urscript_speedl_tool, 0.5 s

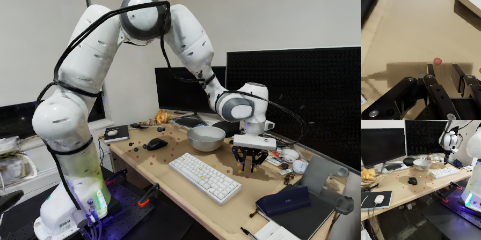R 261 454 645, -1 100 1, -94 -1 35, 30. Camera 503, -1 34 94, 100 4 0

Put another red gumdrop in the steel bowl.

speedl(in_tool([-0.002, -0.003, 0.017, 0.00, 0.00, 0.00]), a=5)
rq_move(167)
